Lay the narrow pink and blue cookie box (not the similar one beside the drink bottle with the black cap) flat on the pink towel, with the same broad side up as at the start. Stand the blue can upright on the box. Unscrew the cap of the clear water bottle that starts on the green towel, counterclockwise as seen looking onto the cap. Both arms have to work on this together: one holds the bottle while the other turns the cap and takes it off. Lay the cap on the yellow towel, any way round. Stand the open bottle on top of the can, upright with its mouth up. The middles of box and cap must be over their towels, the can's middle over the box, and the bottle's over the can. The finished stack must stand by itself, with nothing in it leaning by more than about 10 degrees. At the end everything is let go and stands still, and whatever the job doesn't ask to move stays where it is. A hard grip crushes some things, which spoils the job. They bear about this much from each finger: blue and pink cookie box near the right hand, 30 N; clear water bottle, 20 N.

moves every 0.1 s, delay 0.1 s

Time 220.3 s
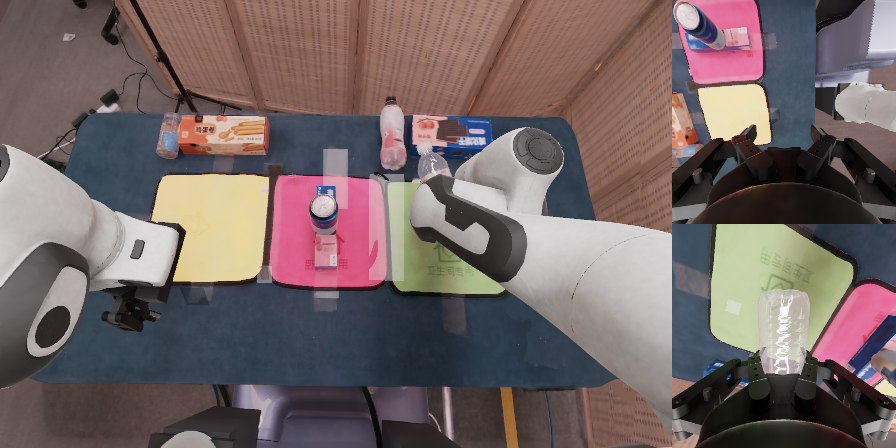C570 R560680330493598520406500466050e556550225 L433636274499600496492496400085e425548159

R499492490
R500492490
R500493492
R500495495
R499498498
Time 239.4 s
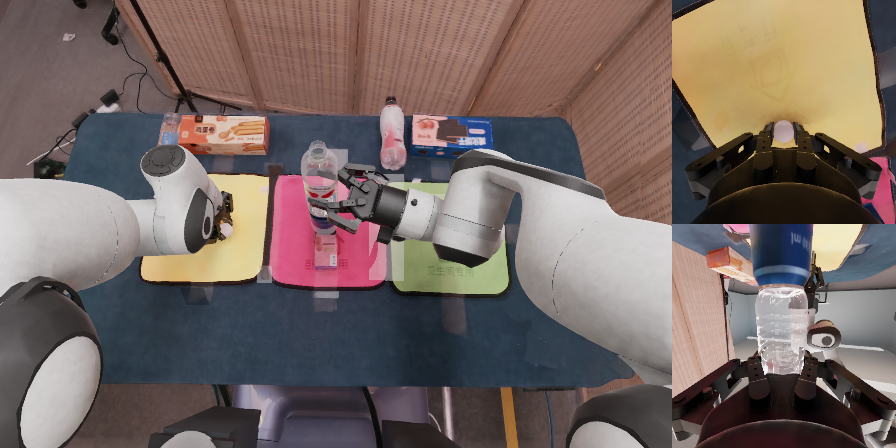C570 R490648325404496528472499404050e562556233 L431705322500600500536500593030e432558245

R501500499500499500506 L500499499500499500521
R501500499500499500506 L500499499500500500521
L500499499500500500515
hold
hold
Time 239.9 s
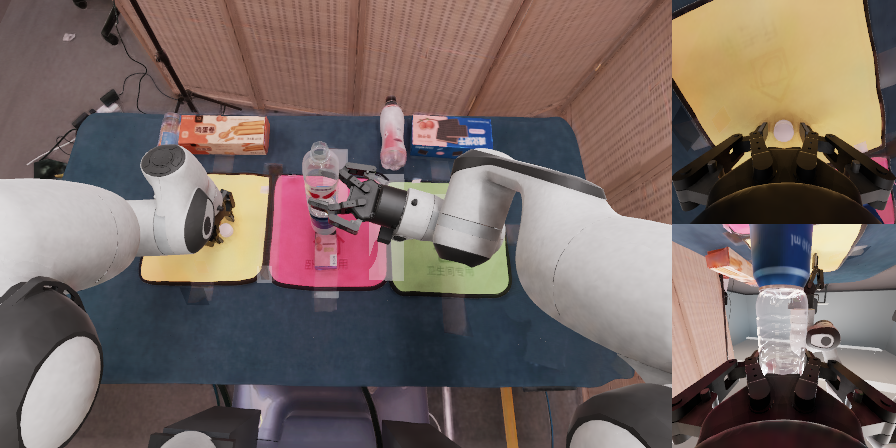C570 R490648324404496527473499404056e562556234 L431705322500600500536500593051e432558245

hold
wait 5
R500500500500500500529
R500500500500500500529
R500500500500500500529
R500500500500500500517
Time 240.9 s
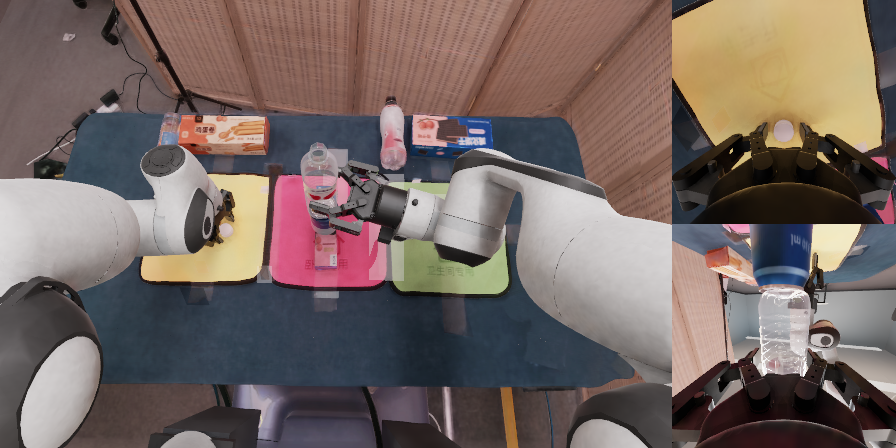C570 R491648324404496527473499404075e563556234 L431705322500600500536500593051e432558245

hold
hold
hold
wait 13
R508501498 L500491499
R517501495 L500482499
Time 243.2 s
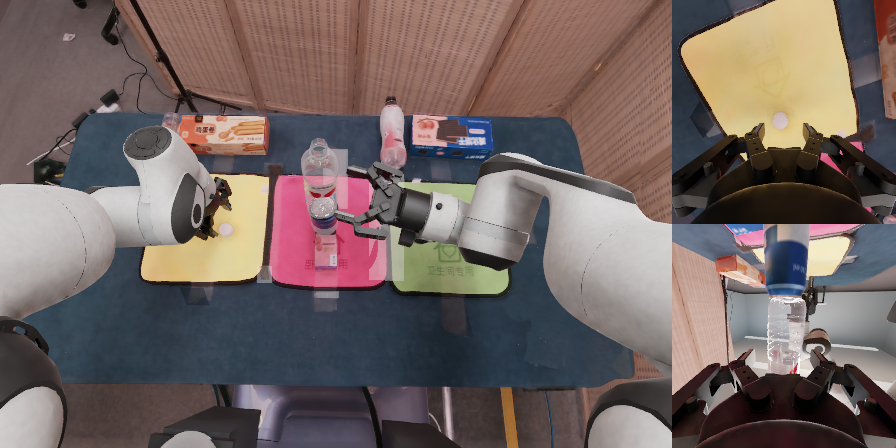C570 R503649322404496526474500403085e566556233 L432691323502600501536498593066e431552236

R545499481 L496447493498499503510
R532497484 L495464493498499503511
R522496486 L495476494498499504500
R509495490 L495490496498499504500
R501495492 L495498497498499504500
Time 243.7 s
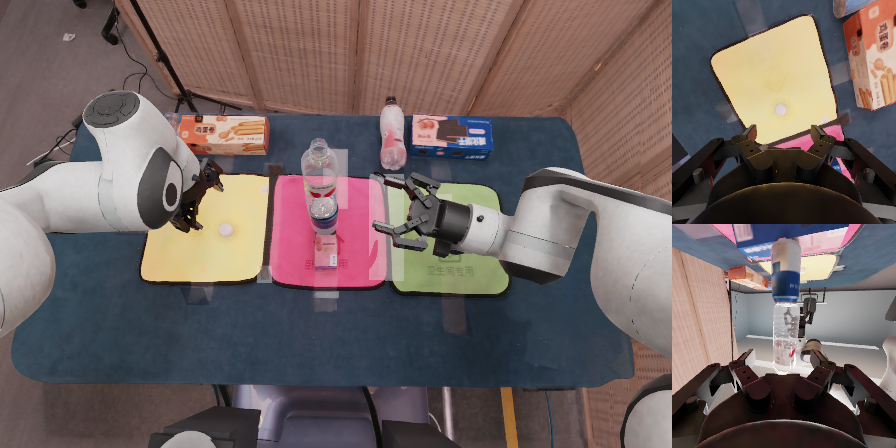C570 R519650318404495527473499404085e572557231 L432673323504600502537497593085e429546223

R497494493 L495502497498499504500
R497494493 L495502498498499504500
R497495493 L495501498498499504500
R497495494 L495501499498499504500
R498495495 L496501500499499503500
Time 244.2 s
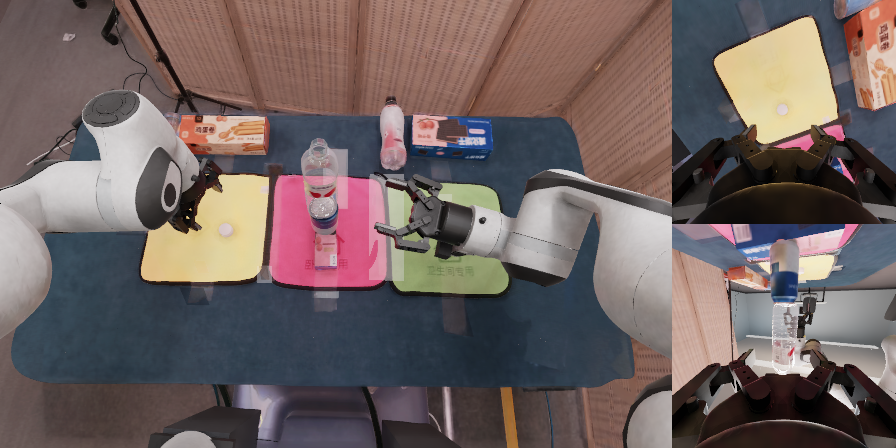C570 R520650317404495527473499404085e572556230 L431673322502600501537499593085e429545222

R498495497 L497500501
R499497499 L498500502
L499500502
R500501502
R500503503
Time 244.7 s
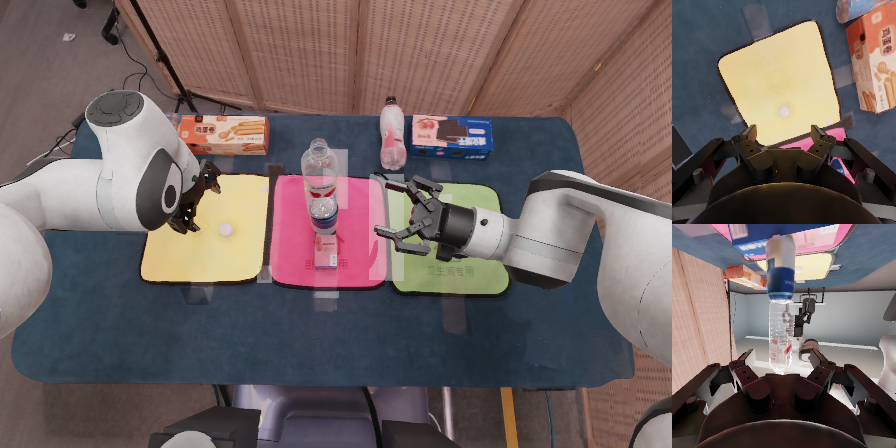C570 R519648315404496526474499404085e571554228 L431673321500600500536500593085e429545222

R500503503
R500503503
R500503503
R500503504
R500503503
R500502503
R500502503
R500501503
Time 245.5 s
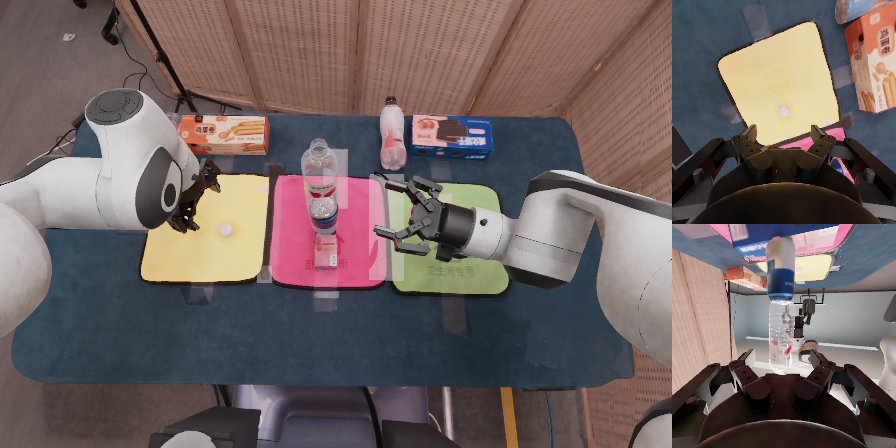C570 R519649316404497527473499404085e570554228 L431672322500600500536500593085e429545222

R500501502
R500501502
R500501502
R500501501
hold
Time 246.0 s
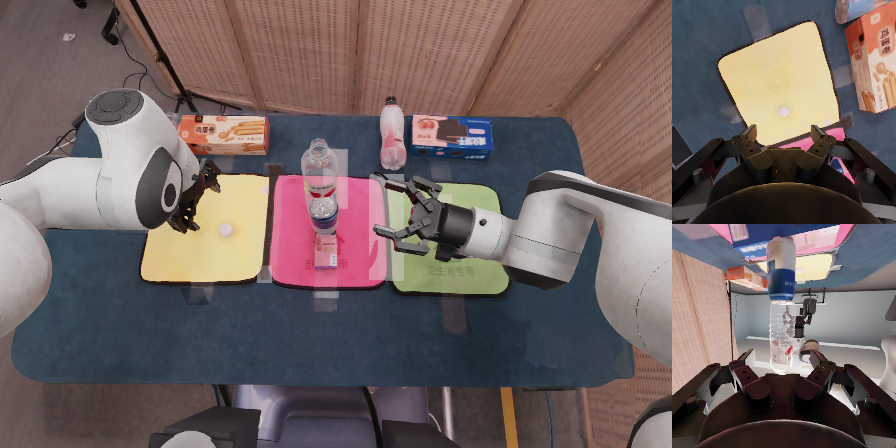C570 R519649316404496527473499404085e570554228 L431672322500600500536500593085e429545222

hold
hold
R501499502
hold
hold
hold
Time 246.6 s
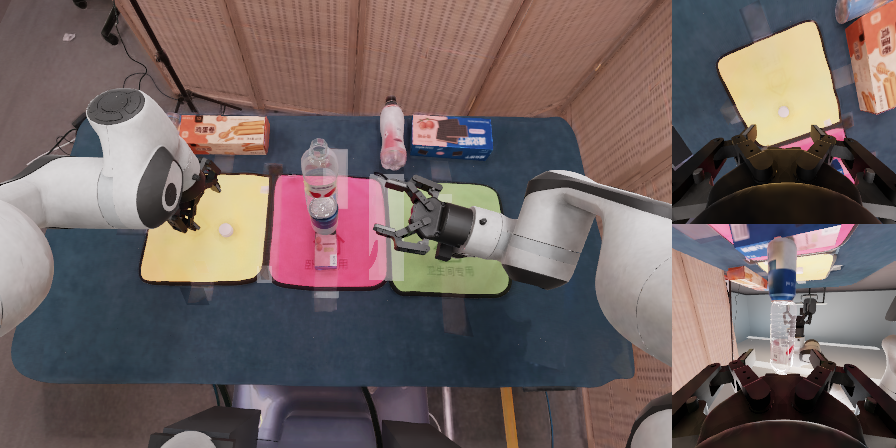C570 R519649316404496527473499404085e571555229 L431673322500600500536500593085e429545223

hold
hold
hold
hold
hold
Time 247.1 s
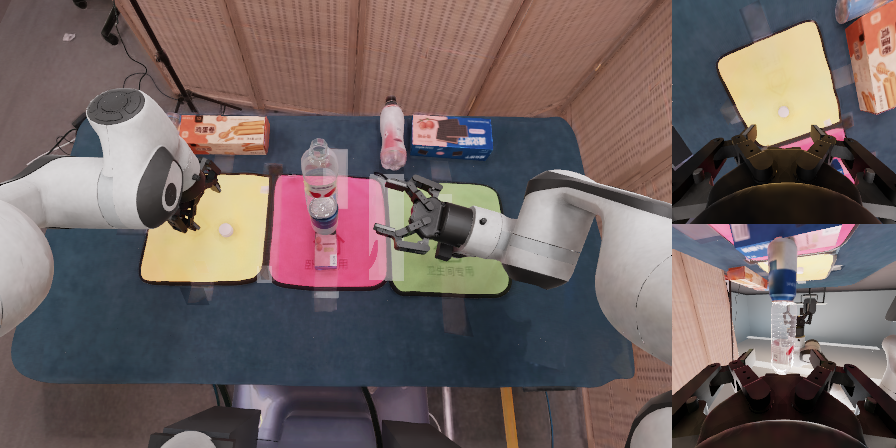C570 R519649316404496527473499404085e571555229 L431673322500600500536500593085e429545223

hold
hold
hold
hold
hold
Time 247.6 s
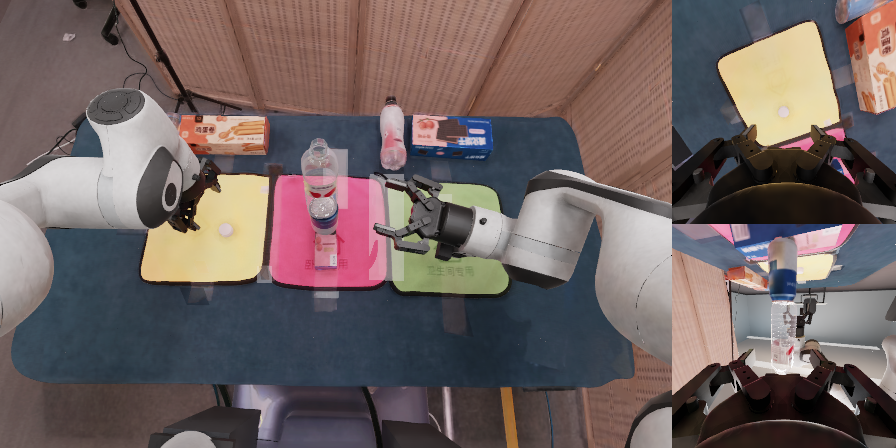C570 R519649317404496527473499404085e571555229 L431673322500600500536500593085e429545223

hold
hold
hold
hold
hold
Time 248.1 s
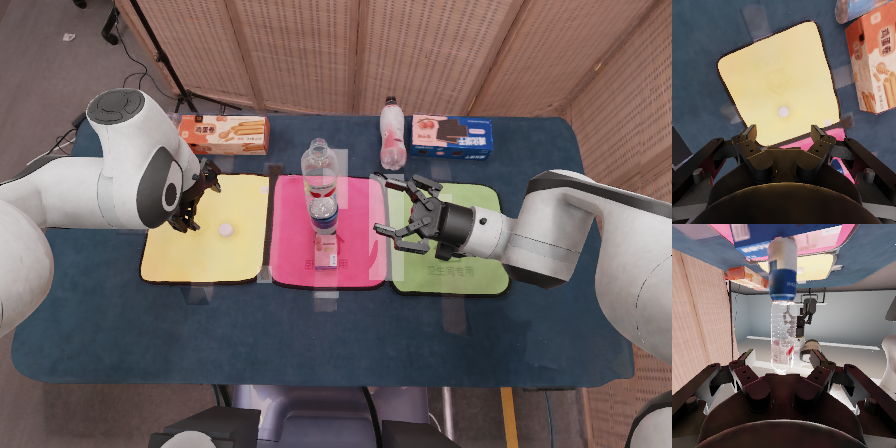C570 R519649317404496527473499404085e571555229 L431673322500600500536500593085e429545223

done
